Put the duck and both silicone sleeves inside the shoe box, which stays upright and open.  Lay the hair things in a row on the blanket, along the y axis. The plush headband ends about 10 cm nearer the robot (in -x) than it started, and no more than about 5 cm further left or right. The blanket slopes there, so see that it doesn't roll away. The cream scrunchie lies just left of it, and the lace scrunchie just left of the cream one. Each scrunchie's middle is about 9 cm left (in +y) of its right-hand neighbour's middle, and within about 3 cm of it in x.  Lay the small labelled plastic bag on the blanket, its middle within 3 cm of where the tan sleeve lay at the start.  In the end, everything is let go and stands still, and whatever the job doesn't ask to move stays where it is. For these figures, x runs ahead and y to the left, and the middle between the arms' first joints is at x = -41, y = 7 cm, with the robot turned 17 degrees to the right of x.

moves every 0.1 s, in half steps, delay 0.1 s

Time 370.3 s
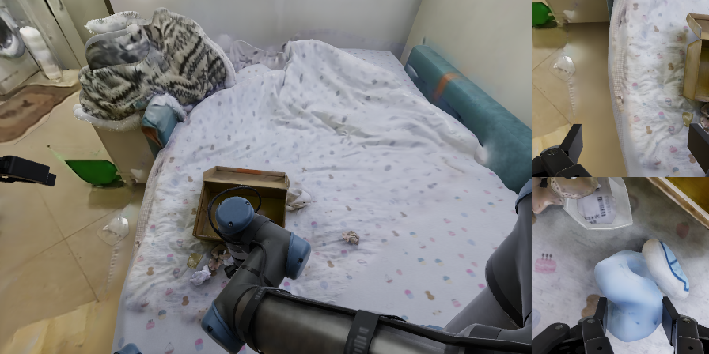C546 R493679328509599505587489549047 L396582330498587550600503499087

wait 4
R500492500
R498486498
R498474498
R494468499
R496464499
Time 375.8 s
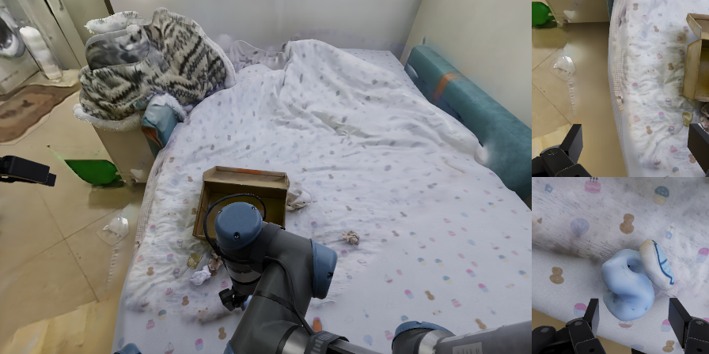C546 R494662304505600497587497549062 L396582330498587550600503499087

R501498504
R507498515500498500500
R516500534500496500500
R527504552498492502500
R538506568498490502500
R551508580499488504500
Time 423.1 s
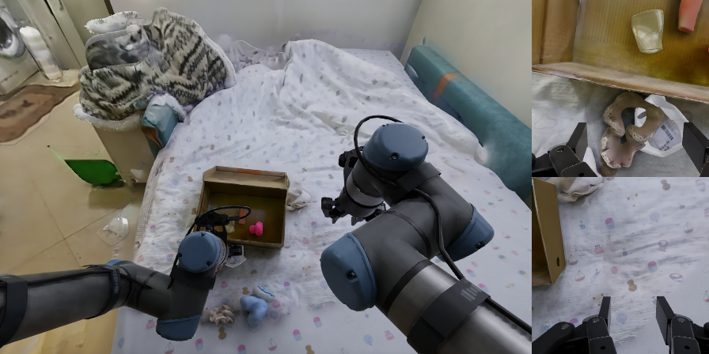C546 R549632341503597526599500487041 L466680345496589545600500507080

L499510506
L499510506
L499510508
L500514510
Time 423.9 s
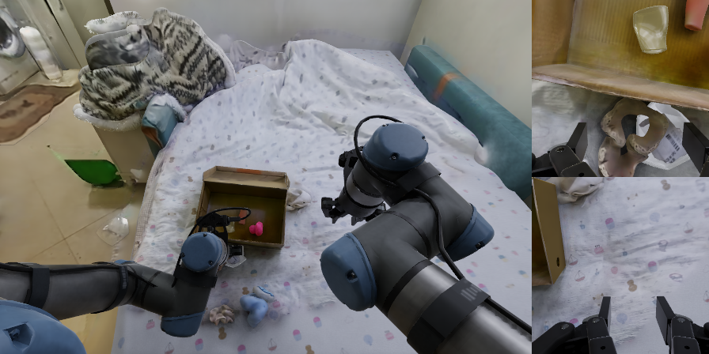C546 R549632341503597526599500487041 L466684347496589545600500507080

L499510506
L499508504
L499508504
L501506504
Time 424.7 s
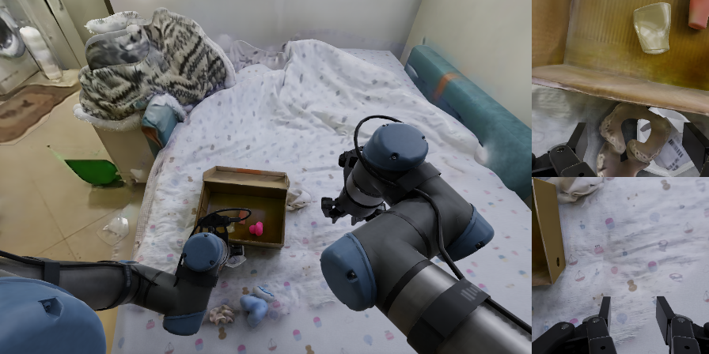C546 R549632341503597526599500487041 L466686348496589545600500507080

L499506506
L499506506
L499506504
L501504504
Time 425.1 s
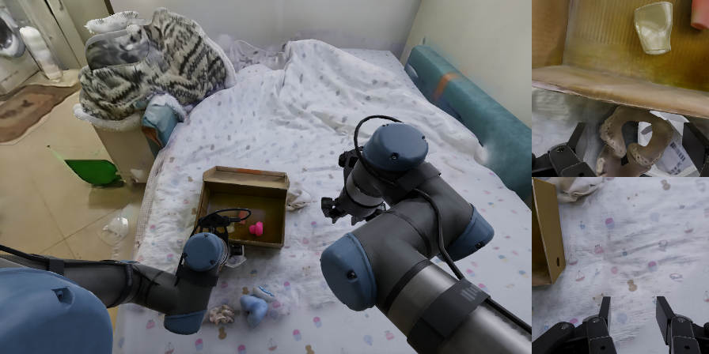C546 R549632341503597526599500487041 L466687349496589545600500507080

L501504504
L501506504
L500504502
hold
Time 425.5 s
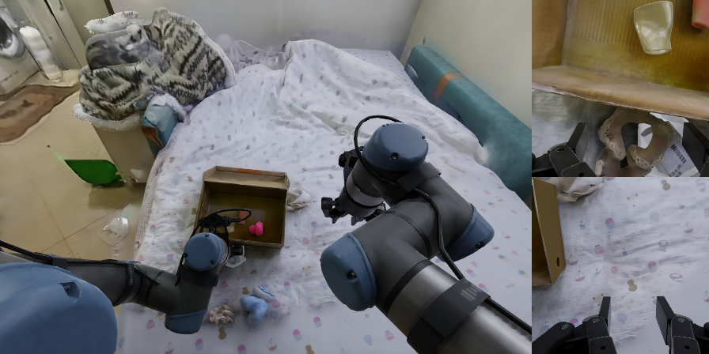C546 R549632341503597526599500487041 L466688349496589545600500507080

hold
hold
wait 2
L500500502500500500460
L500500502500500500460
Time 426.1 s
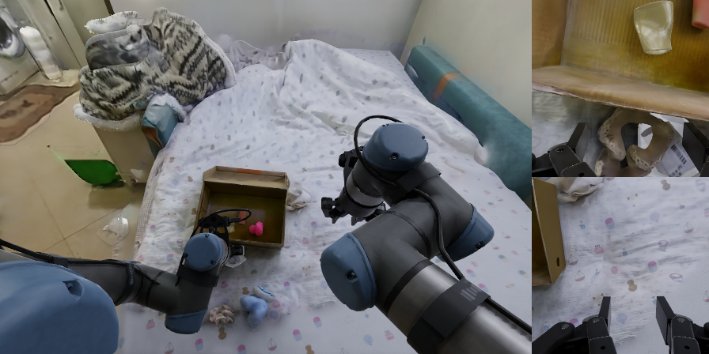C546 R549632341503597526599500487041 L466688349496589545600500507080

L500500500500500500461
L500502500500500500477
L500502498500500500483
L500502498500500500486
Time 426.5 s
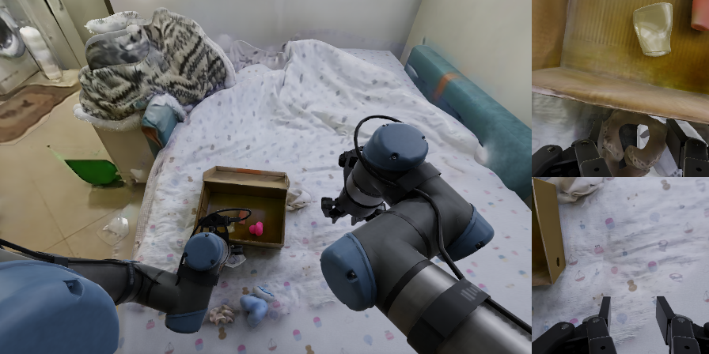C546 R549632341503597526599500487041 L466688350497589545600500507054

L500500498500500500487
L500500498498500500487
L498500498498500500488
L498500498
L498500500
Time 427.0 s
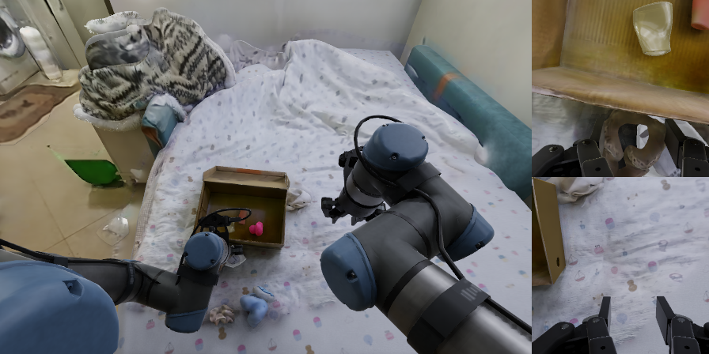C546 R549632341503597526599500487041 L466688349497589545600500507053

L500500500
L500500498
L500500498
L498500498
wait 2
L499494496
L499488492
L500480488
L499476484500498500490
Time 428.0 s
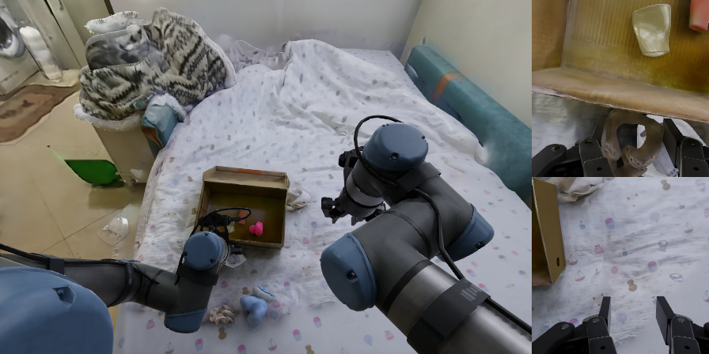C546 R549632341503597526599500487041 L466686349497589545600500507049

L501472484500498500494
L502470486
L500500500
L500500500
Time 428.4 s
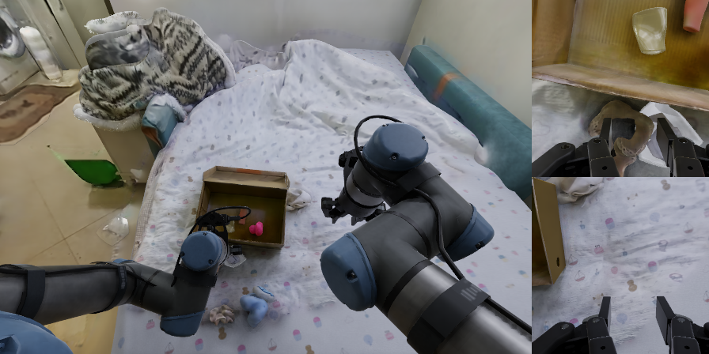C546 R549632341503597526599500487041 L466682347497589545600500508041

L500504502
L502490498
hold
hold
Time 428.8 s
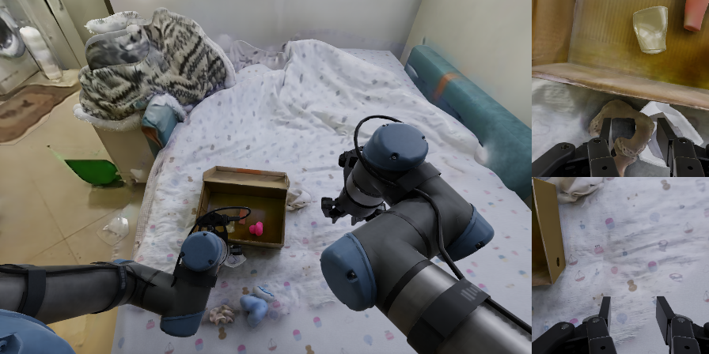C546 R549632341503597526599500487041 L466683347496589545600500508041

L501488496
L500478490
L498472486498506500507
L496472487496510501507
L492474487492518501518
L490472488492520503511
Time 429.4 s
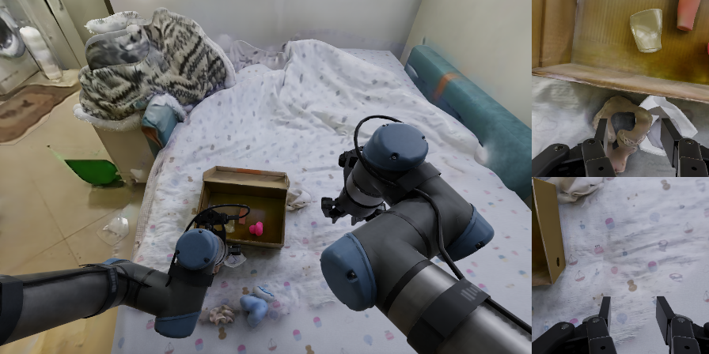C546 R549632341503597526599500487041 L466678345498590543600500504048

L488474488492524503522
L488474488492522503512
L487474486490522502522
L487474486490522502511
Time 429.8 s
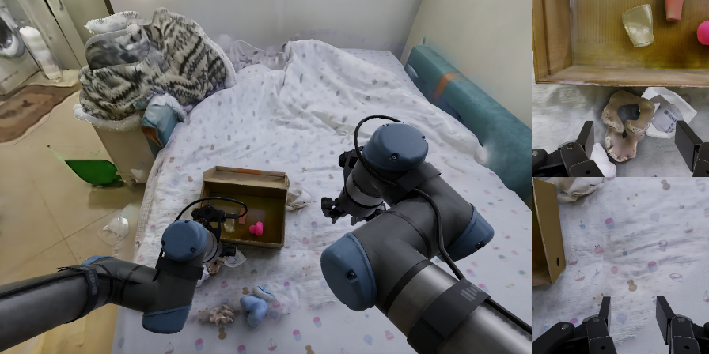C546 R549632341503597526599500487041 L464674342502592539599502490070

L493480493494516501510
L498490498498508500500
hold
hold
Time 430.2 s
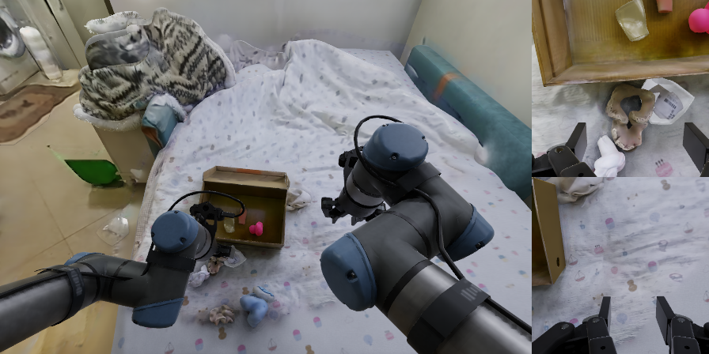C546 R549632341503597526599500487041 L463671341505594535598502481081

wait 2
L501508506502490500500
L500518512502480498500
L501528516501472496500
L502530514499472496500
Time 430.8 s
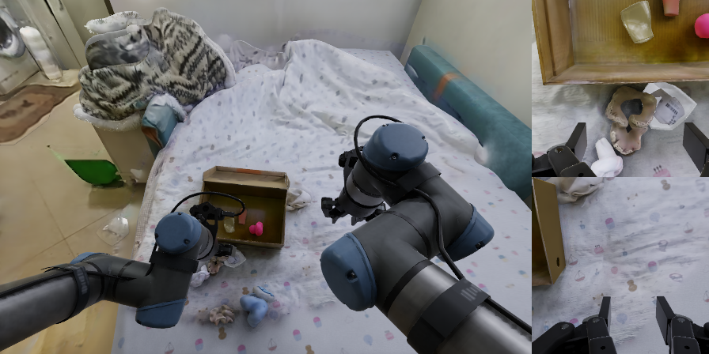C546 R549632341503597526599500487041 L463673342503593536599501489081

L502530514499474496500
L502528512499476496500
L500518510499484496500
L501516508500490498500
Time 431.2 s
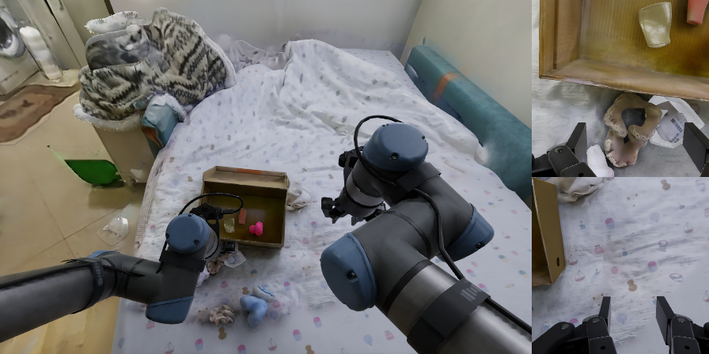C546 R549632341503597526599500487041 L463678344500593536600499504081

L501516508
L501522508
L501520506
L499518506
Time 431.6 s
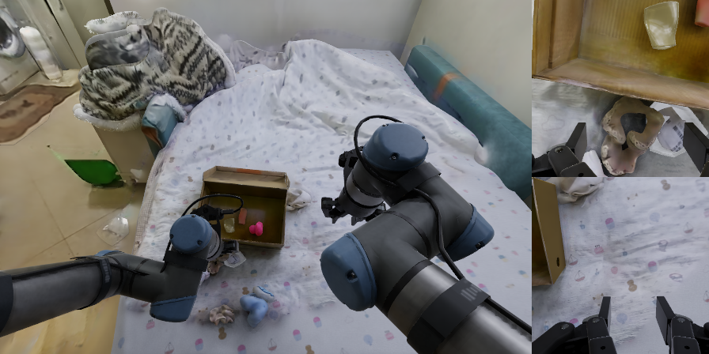C546 R549632341503597526599500487041 L463681346499593536600498507081

L499514506
L499514504
L501510504
L500510502
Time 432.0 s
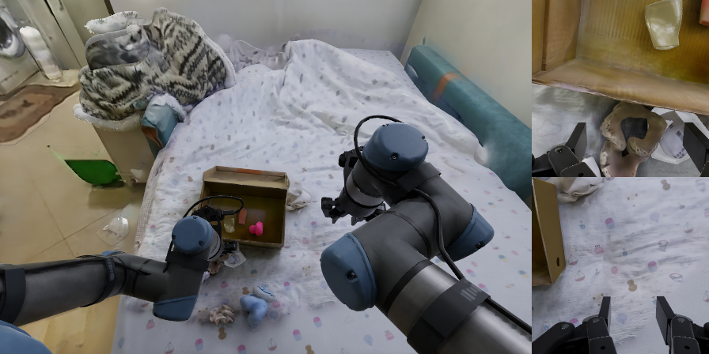C546 R549632341503597526599500487041 L463683347499593536600498507081

L500510502
L499510504
L499510504
L499508504
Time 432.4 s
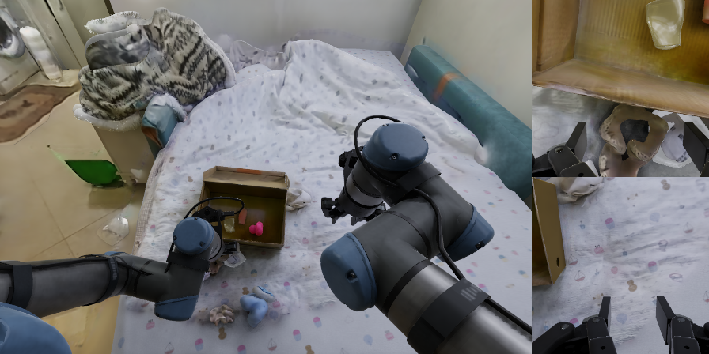C546 R549632341503597526599500487041 L463685347499593536600498507081

L500508502
L500508502
L500508502
L500506502
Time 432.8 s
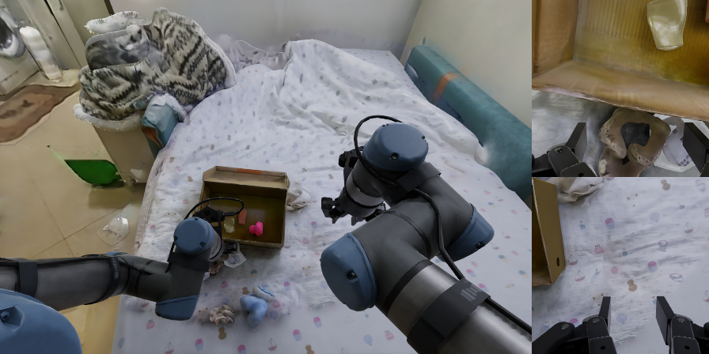C546 R549632341503597526599500487041 L463686348499593536600498507081

L500504502
L500504502
L500506502
L500508502
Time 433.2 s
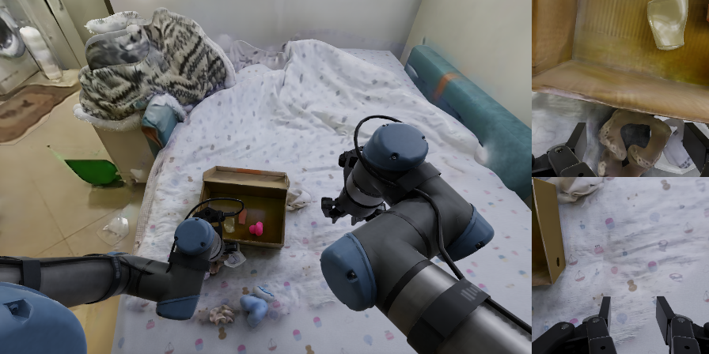C546 R549632341503597526599500487041 L463687348499593536600498507081

L500506502
L500506502
L498504502
L498506502
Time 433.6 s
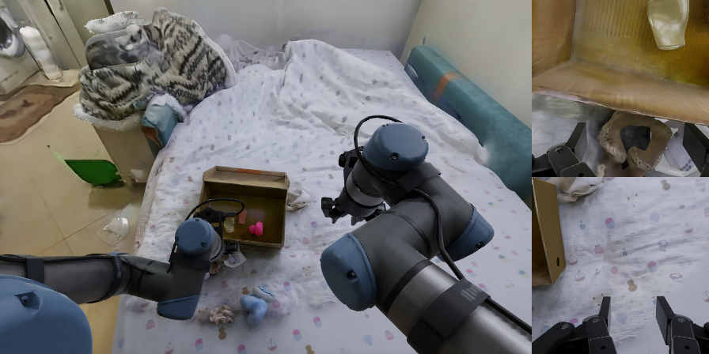C546 R549632341503597526599500487041 L463687348499593536600498507081

L498506502
L500506502
hold
hold
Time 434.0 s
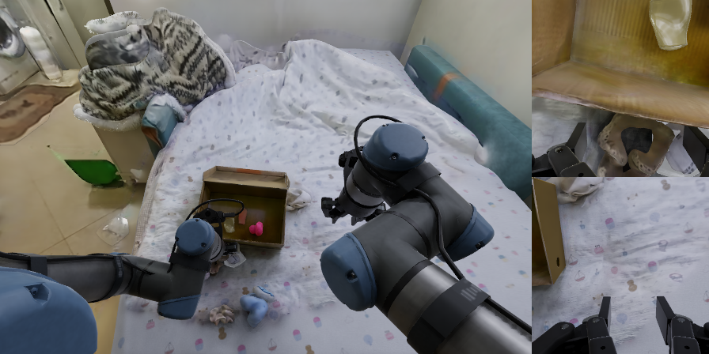C546 R549632341503597526599500487041 L463688349499593536600498507081

hold
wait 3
L500500500500500500467
L500500500500500500467
L500500500500500500469
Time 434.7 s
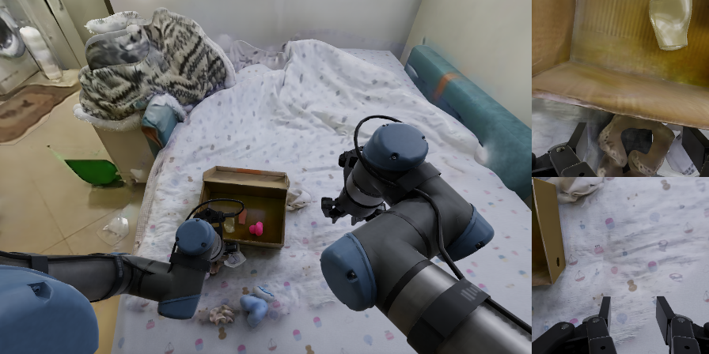C546 R549632341503597526599500487041 L463688349499593536600498507072

L500500500500500500484
L500500498500500500489
L500500498500500500492
L500500498500500500494
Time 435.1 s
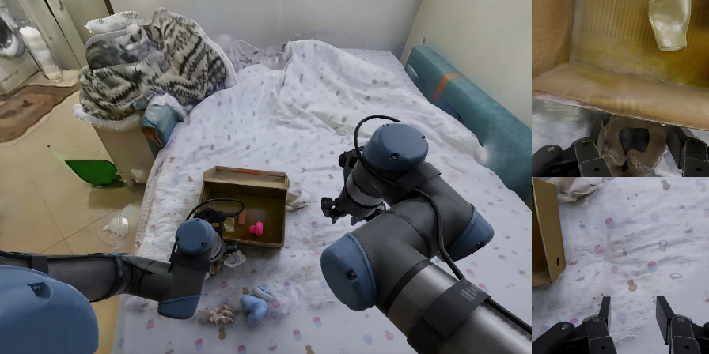C546 R549632341503597526599500487041 L463688349499593536600498507055

L500500498500500500494
L500500498500500500494
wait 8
L499494494
L499488492
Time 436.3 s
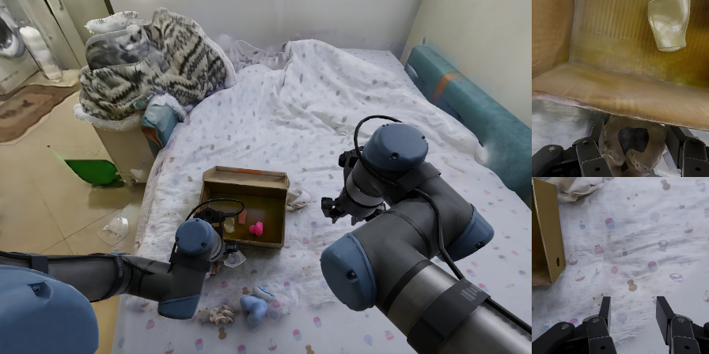C546 R549632341503597526599500487041 L463688349499593536600498507054

L498478488
L500472488
L500470486
L500468486
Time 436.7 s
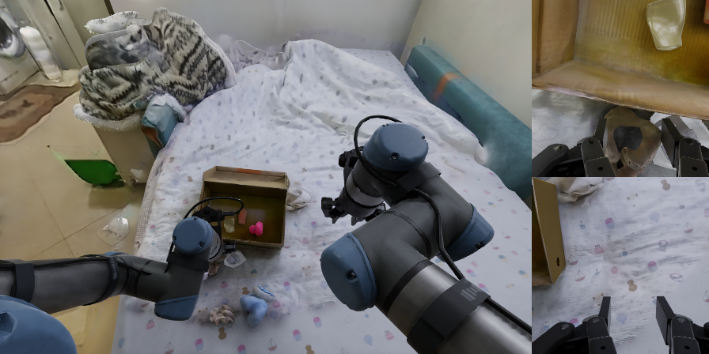C546 R549632341503597526599500487041 L463684347499593536600498507048

L500468486
L500500500
L500500500
L498504502
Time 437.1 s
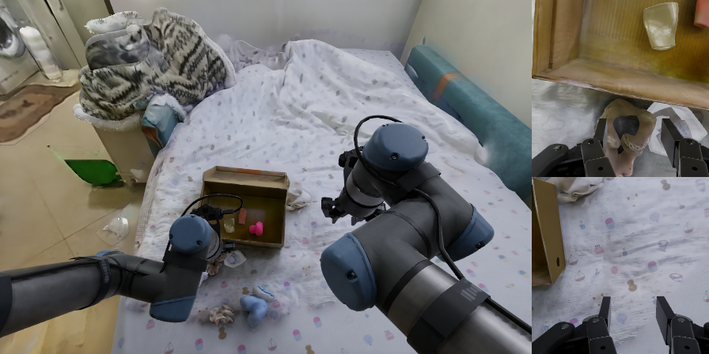C546 R549632341503597526599500487041 L463681346499593536600498507048

L500488498
hold
hold
L497490494494504499511
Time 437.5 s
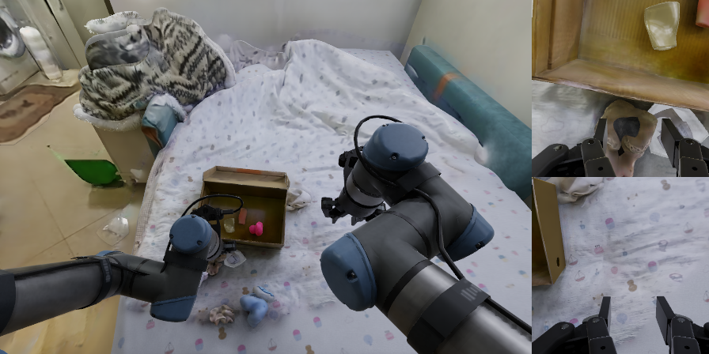C546 R549632341503597526599500487041 L463681346499593536600498507048

L494480489490510500511
L491470485486514498521
L493470485486514500511
L493470485486512498522
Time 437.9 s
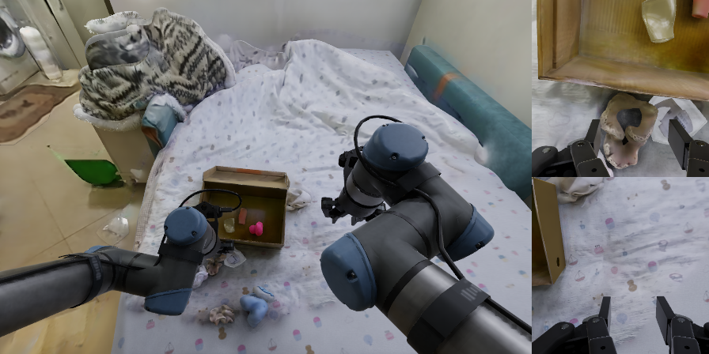C546 R549632341503597526599500487041 L462678344502596529600498501065

L493470485486512500511
L494480491492508499510
L498490498
hold
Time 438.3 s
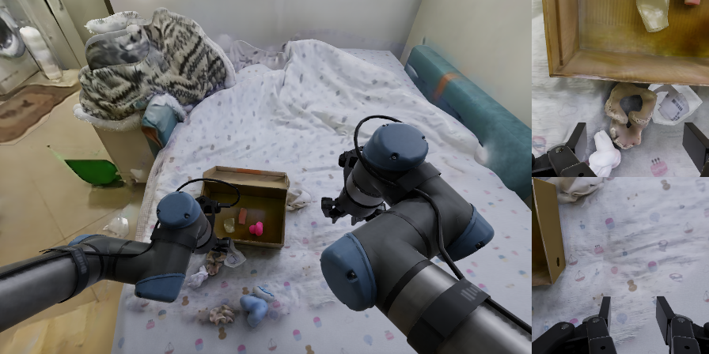C546 R549632341503597526599500487041 L461674342503597522600498495081

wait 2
L500510502502494500500
L501522504506490499500
L501532506508486501500
L501530506508486501500
